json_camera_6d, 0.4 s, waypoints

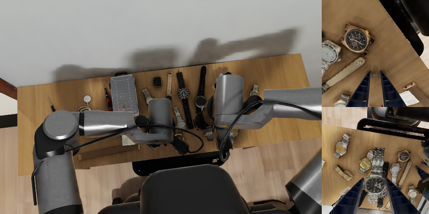R 159 48 917, 0 22 97, -96 29 -7, 44. L -8 105 1020, 1 23 97, -56 81 -19, 18. Camera 1031, 0 -22 -97
{"right": {"position": [0.159, 0.048, 0.917], "rotation": [0.297, 0.931, -0.212, -0.955, 0.289, -0.068], "gripper": 0.044}, "left": {"position": [-0.008, 0.105, 1.020], "rotation": [0.828, 0.544, -0.134, -0.560, 0.807, -0.188], "gripper": 0.018}}

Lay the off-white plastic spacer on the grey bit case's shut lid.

{"right": {"position": [0.159, 0.048, 0.917], "rotation": [0.295, 0.931, -0.213, -0.955, 0.288, -0.063], "gripper": 0.033}, "left": {"position": [-0.010, 0.103, 1.024], "rotation": [0.831, 0.543, -0.123, -0.556, 0.811, -0.181], "gripper": 0.014}}
